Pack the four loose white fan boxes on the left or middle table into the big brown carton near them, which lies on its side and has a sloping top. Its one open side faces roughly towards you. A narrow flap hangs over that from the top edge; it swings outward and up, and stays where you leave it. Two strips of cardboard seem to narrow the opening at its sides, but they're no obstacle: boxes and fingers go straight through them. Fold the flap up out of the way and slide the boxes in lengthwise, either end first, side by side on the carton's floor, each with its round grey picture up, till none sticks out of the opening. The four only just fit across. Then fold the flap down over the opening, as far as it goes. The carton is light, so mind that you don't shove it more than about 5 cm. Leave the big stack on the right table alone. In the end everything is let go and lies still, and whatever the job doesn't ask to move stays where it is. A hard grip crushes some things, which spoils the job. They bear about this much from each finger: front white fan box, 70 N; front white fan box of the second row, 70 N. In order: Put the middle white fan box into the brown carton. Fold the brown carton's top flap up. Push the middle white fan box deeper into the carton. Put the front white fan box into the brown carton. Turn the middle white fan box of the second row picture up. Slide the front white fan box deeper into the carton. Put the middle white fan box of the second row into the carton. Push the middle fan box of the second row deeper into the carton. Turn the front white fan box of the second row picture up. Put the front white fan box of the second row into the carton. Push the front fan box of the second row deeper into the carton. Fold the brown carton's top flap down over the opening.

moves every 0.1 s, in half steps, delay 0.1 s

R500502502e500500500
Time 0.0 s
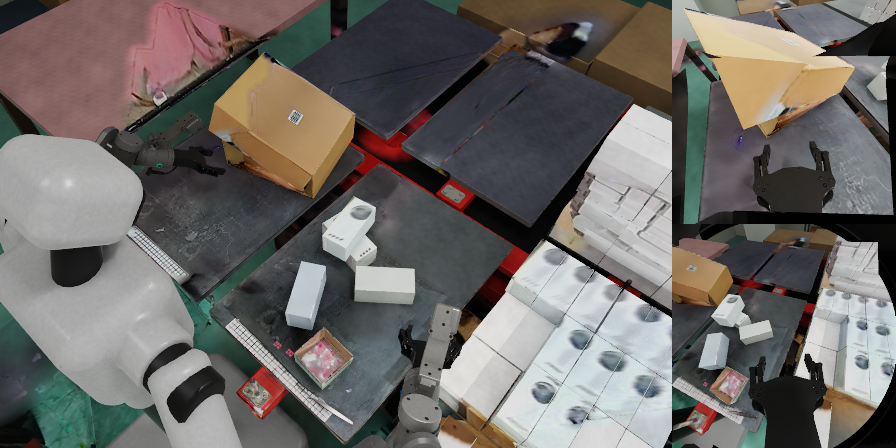C555 R545733351525557579595500470072e470737264 L420773492567561542554498416072e333757403

R503506507e500502502
R503512515502502500500e499506506
R506516523e499510508
R504520533502502498500e498512512
R505524541505504497500e498514514
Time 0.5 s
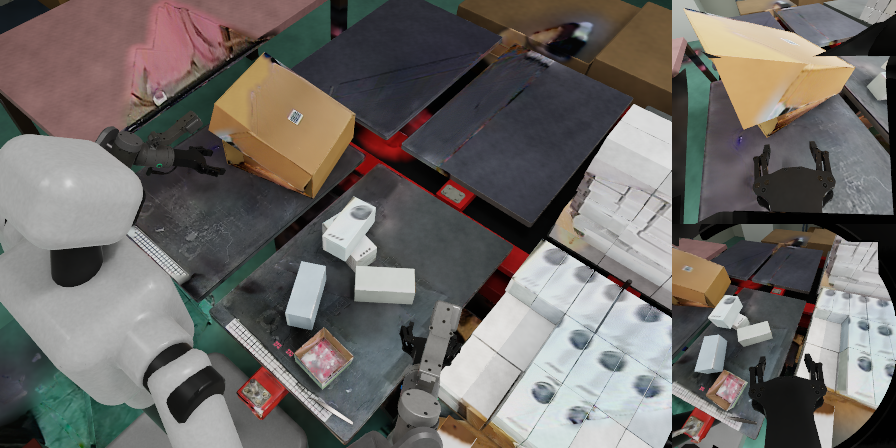C555 R546736354527556578595500468072e470738265 L420773492567561542554498416072e333757403

R502528547504504499500e497518516
R499532553504504501500e500518520
R497530560504504499500e500520522
R494532568506504499500e500520524
R489532575506504499500e499522526
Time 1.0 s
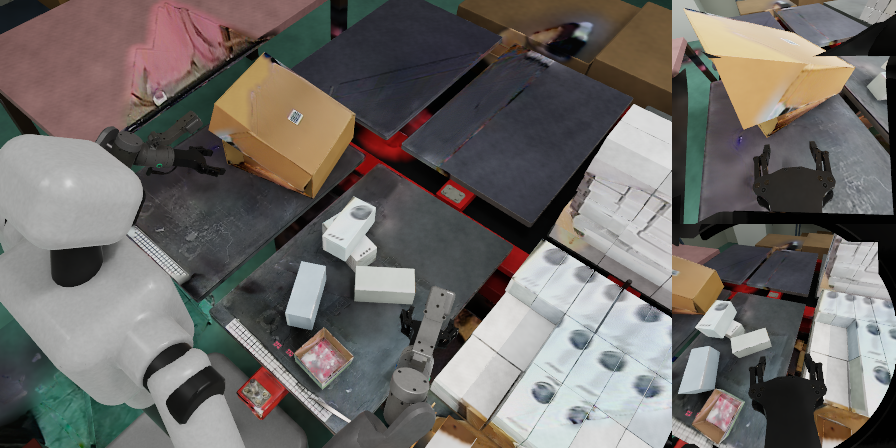C555 R548744368532552579593499463072e470742270 L420773492567561542554498416072e333757403

R484534578506506499500e499522528
R477530581506506499500e501522531
R471528582506504501500e500522533
R467524585506504501500e502522535
R460520586506506501500e502522537
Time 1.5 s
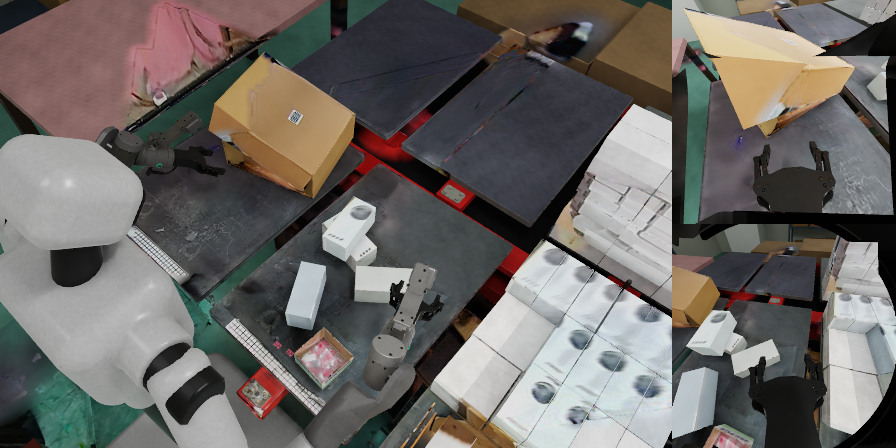C555 R544752387538549578590500456072e470748277 L420773492567561542554498416072e333757403

R452518585506504501500e500520536
R447516584506504501500e500520536
R443514579504504501500e502518537
R438508576504504501500e501516539
R435504570e501516539
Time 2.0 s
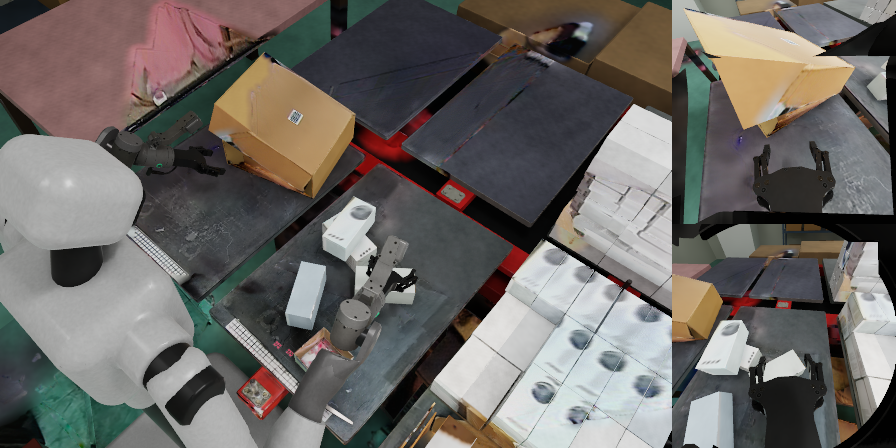C555 R532757406543547577587502450072e471752286 L420773492567561542554498416072e333757403

R432504565502502502500e502514537
R431502557502504502500e504512537
R430498553e502510535
R431498545500500500500e502510533
R436498539e502508533
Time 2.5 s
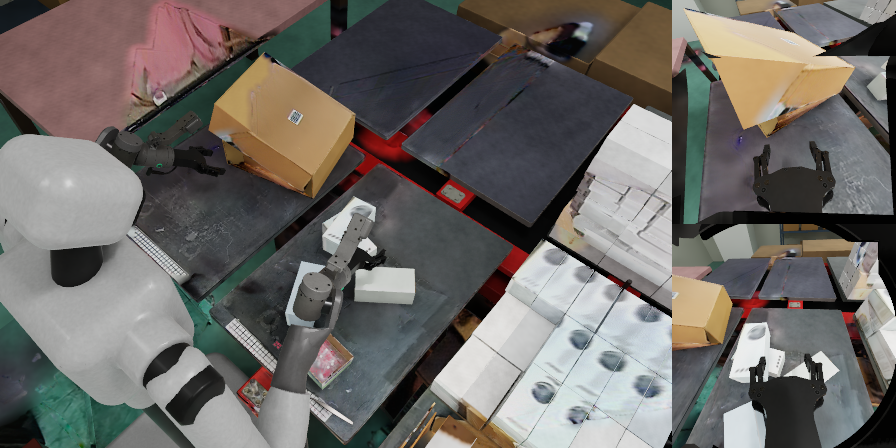C555 R516758419546547575585502447072e471755294 L420773492567561542554498416072e333757403

R439496534498500500500e503506531
R446496527e503506529
R451494522498500498500e502504525
R458494517e500504520
R463494514e501502516
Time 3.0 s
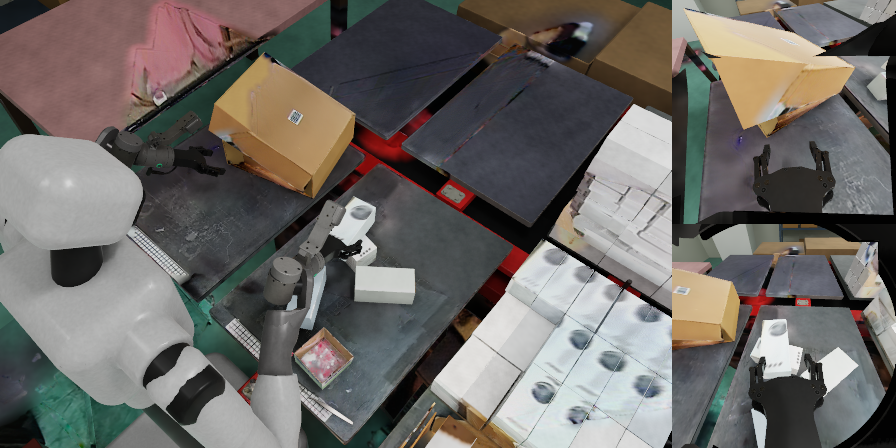C555 R505758424547548574584500446072e472756300 L420773492567561542554498416072e333757403

R474496510e502502513
R485496505e501502508
R493496505e501502508
R497496504
hold
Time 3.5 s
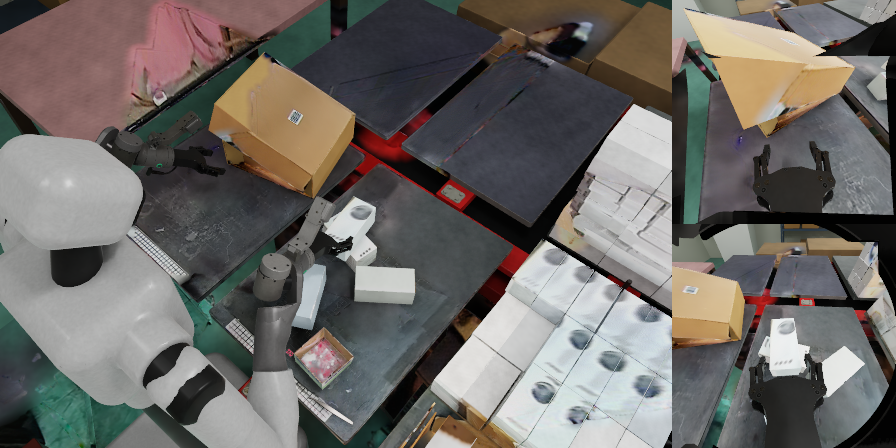C555 R501758425547548574584500446072e472756302 L420773492567561542554498416072e332757403

hold
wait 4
R502510502496500499500 L496496509502506498460
R505518505496500501500 L495492517504510499460
R507522507 L488492524506512499460
R507522505498500502500 L490490525506514499460
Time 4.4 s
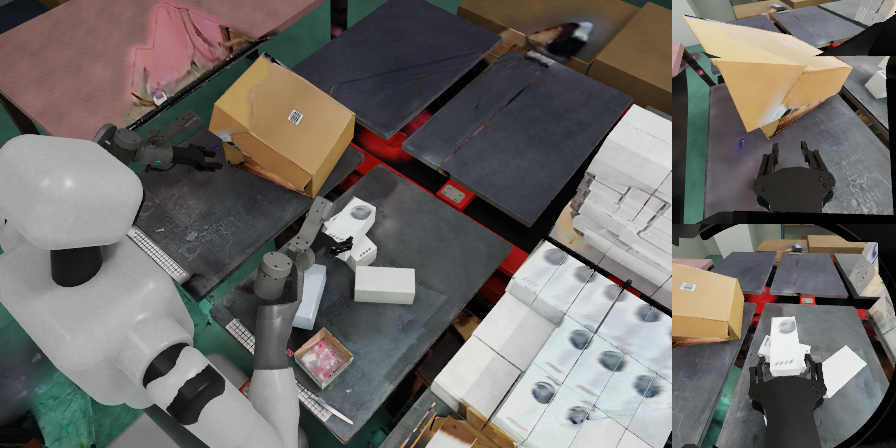C555 R501760426547549573584500446072e472757303 L420772494570559540550500413036e331755405

R508522503 L487494526506512499470
R507522505 L487494526506512499485
R507522505 L488494524507512497500
R507524505 L487492526507512497500
R507522505 L487494526504512499500
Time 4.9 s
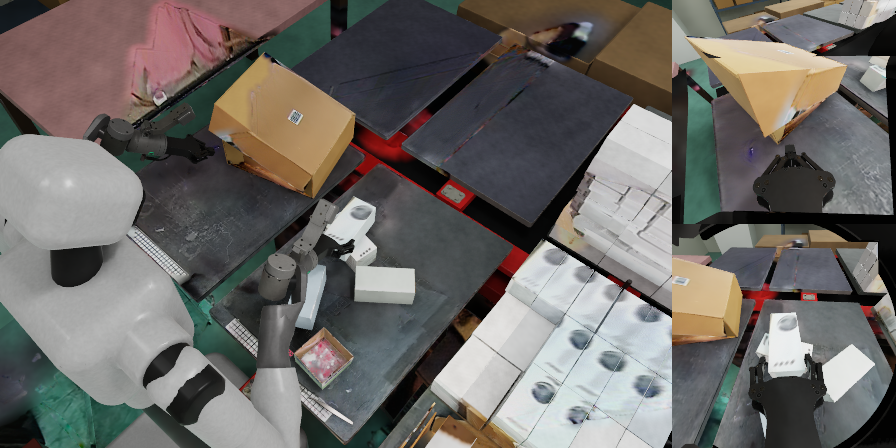C555 R502765428546550573585500447072e473756303 L418770500576555534538505408000e326750412

R507522505 L487494526506512499500
R506520503 L488494524507512497500
R506518503 L488494522505512497500
R504512501498500500460 L488492524505512497500
R504506499498500500460 L490492525507514497500
